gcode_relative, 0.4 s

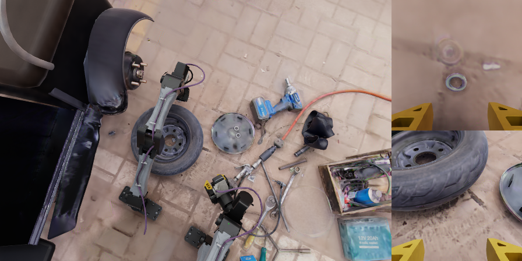R 252 -58 152, 45 75 -48, 85 -52 -2, 42. L 522 275 62, 13 4 -99, 30 -95 0, 36. Camera 197 -24 1295, 17 12 -98, 50 -86 -1

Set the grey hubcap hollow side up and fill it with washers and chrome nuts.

T1 G91 G1 X0.0 Y0.0 Z0.0 A0.0 B0.0 C0.0 S42.7
T2 G91 G1 X0.1 Y2.4 Z-19.7 A-0.2 B1.4 C0.3 S37.7
